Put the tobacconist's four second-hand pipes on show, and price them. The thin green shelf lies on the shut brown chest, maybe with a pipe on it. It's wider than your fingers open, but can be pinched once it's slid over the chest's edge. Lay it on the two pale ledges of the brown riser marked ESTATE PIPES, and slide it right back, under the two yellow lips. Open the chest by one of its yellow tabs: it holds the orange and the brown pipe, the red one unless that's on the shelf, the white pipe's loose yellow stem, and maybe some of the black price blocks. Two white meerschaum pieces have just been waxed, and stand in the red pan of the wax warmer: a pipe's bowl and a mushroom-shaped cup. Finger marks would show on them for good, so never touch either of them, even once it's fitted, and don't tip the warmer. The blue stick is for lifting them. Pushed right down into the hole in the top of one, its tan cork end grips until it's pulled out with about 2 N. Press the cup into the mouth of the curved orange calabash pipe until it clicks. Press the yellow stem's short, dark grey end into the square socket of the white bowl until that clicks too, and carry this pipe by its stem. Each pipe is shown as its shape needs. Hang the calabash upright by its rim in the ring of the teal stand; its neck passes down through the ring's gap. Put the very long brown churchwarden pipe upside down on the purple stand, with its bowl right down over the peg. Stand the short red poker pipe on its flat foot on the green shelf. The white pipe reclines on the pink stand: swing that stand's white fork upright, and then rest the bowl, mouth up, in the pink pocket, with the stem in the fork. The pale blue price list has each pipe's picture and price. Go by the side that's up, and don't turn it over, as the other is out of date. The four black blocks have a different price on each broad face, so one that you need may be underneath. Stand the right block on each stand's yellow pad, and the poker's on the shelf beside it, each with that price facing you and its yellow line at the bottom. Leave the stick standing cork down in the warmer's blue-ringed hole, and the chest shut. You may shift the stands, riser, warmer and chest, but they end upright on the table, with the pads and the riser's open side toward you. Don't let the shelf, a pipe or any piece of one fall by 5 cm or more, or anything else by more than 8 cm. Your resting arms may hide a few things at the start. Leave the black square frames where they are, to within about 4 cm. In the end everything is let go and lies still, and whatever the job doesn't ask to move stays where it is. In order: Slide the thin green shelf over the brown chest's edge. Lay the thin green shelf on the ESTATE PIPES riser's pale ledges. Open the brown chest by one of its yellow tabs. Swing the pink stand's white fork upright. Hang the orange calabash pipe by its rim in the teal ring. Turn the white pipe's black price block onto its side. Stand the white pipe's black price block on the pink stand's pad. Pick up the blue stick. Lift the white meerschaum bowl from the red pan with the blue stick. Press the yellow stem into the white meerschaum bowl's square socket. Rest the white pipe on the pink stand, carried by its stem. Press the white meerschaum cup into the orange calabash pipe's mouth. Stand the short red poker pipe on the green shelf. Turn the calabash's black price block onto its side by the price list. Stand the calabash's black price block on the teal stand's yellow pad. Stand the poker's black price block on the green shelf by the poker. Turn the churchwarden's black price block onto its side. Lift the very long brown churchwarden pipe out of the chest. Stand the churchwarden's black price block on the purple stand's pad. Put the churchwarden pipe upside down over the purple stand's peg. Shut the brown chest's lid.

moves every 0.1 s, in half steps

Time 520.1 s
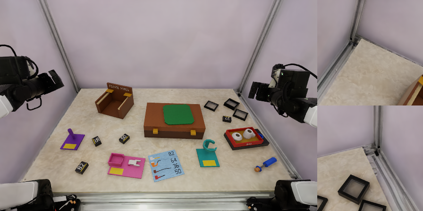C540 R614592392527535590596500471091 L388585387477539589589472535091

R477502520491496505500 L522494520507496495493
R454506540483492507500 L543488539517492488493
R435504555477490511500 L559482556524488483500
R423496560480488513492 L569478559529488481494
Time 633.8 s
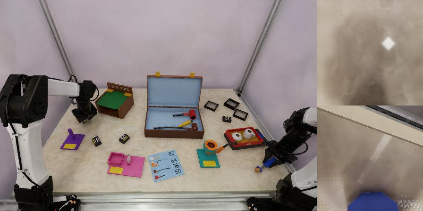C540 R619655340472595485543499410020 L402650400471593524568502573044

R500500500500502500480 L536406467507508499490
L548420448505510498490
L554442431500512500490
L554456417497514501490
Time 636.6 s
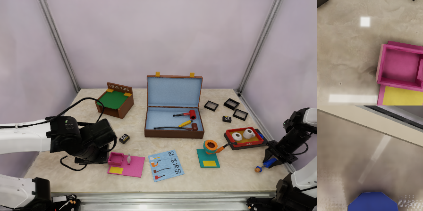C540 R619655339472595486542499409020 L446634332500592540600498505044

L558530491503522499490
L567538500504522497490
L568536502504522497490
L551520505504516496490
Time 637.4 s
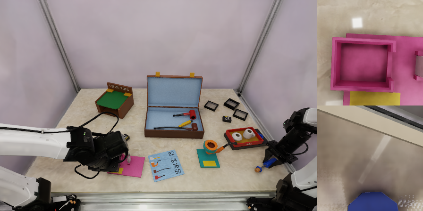C540 R619655339472595486542499409020 L456643331505591541600497494044

L514524498501510503490
L514520498501510503490
L513518500499508502490
L513518500499508502490
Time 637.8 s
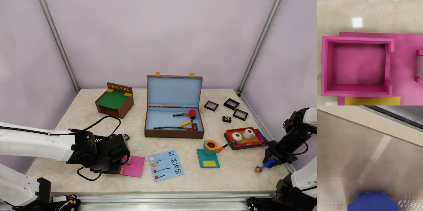C540 R619655339472595486542499409020 L457647331505591540600498493044

L512518499498508504490
L508512497498508504490
L508508497498508504490
L508504497499506502490
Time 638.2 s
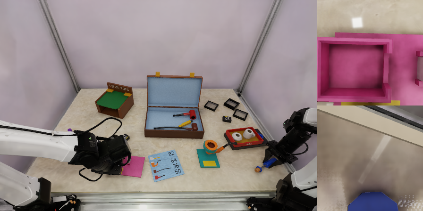C540 R619655339472595486542499409020 L458649331505591540600498492044

L506504496499506502490
L506504496499506502490
L504502496498506504490
L504502496498506504490
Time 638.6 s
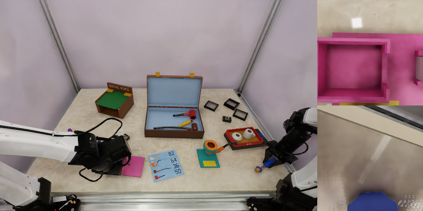C540 R619655339472595486542499409020 L458649331505591540600498491044

L504502497
L505498498
L504496500
L504496500
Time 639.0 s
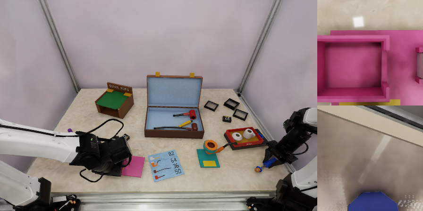C540 R619655339472595486542499409020 L458650331505592540599500489044

L504496500
L504496500
R496470498 L504496500
R493440496 L504496500
R493436496
R496416503503500499490
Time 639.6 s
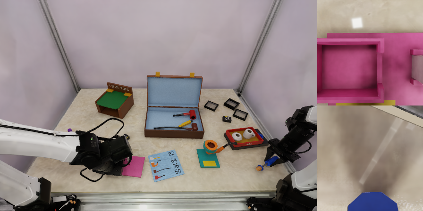C540 R619650339473596488542500409020 L459649331506591540599499489044

R497406505503500499490
R496398507502500501490
R496390507509498500490
R493390505511496501490
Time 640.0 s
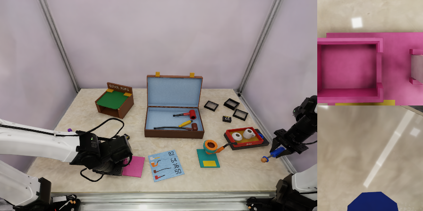C540 R620637342476597493542504409020 L459649331506591540599499489044

R492392503513494500490
R495406515525488499490
R497422530534482499490
R498442541544476497490
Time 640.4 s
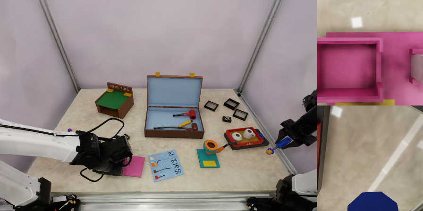C540 R621626344480598502545511411021 L459649331506592540599499489044

R501454552549472495490
R508460564554472491490
R514466571557470488490
R517474575558470486490
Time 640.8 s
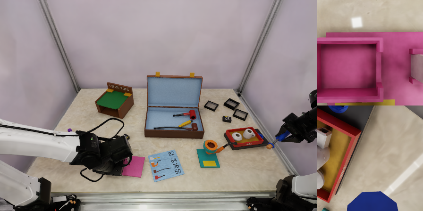C540 R621622350482596519555526421020 L459649331506592540599499489044

R515478574558468486490
R516478577559468484490
R518472580562466484490
R518466580563466480490
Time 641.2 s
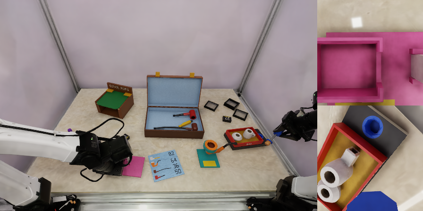C540 R623622357484590540567539437020 L459649331506592540599499489044

R519460579563466476490
R518452576562466473490
R517446573564466469490
R517442569563466467490
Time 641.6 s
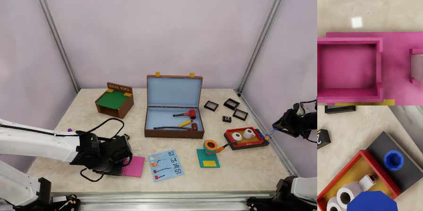C540 R625620364487581557578544455020 L459649331506592540599499489044

R514440563562466466490
R513434560561466463490
R512430557560466460490
R512432553559466458490
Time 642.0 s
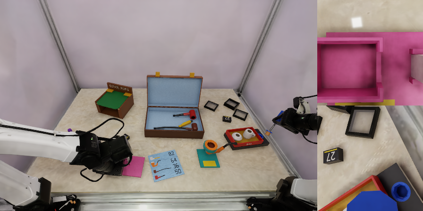C540 R627617369490570571588540474020 L459649331506592540599499489044

R509432549560466456490
R510434547560468456490
R508434546561468454490
R508438546559468453490
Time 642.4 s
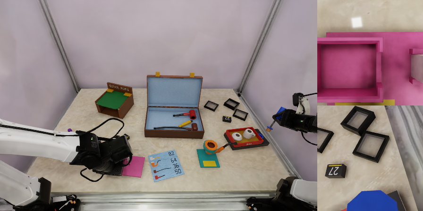C540 R628615373491557582595529491020 L459649331506592540599499489044

R507440544560468451490
R506460541559470449490 L500502504501500498490
R507482539559470449490 L499504506
R503508530548476457490 L499508506
